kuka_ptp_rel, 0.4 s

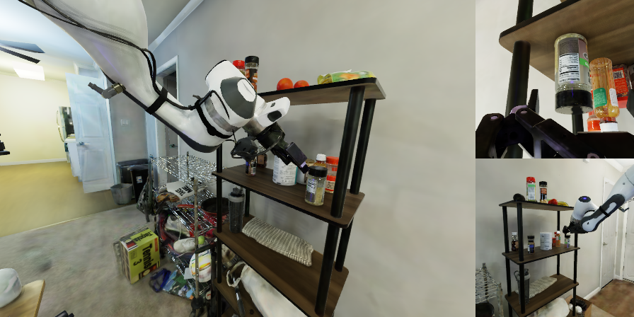R joints -16 11 4 -109 -43 161 54, 740 -167 123, 61 -36 -71, 50 87 -1, 87. Camera 289 -383 247, 67 71 -22, 73 -68 2

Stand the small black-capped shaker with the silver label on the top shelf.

PTP_REL {A1 0.17, A2 0.01, A3 -0.20, A4 -0.07, A5 -1.01, A6 0.08, A7 1.09}
